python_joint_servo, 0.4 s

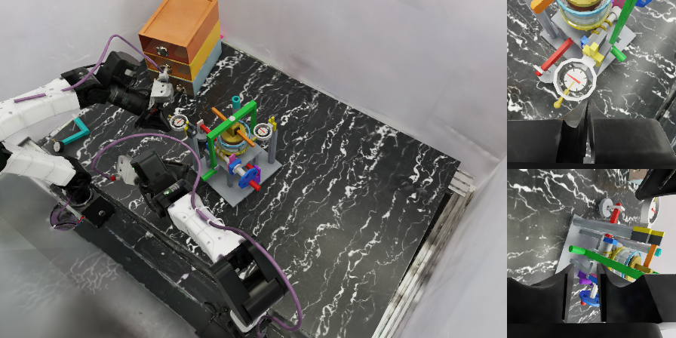R joints 77 83 62 -21 18 -49, 170 57 187, 47 60 -65, 69 21 70, 30. L joints -11 61 52 -38 35 28, 253 170 195, 43 -67 -61, -82 -57 4, 0. Camera -167 -423 1105, 42 31 -85, 60 -80 1
right.servo_j([1.341, 1.450, 1.081, -0.373, 0.316, -0.860])
right.gripper.move(0.030)
left.servo_j([-0.197, 1.073, 0.911, -0.666, 0.602, 0.489])
left.gripper.move(0.000)

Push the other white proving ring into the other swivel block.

left.servo_j([-0.147, 1.207, 1.017, -0.632, 0.661, 0.569])
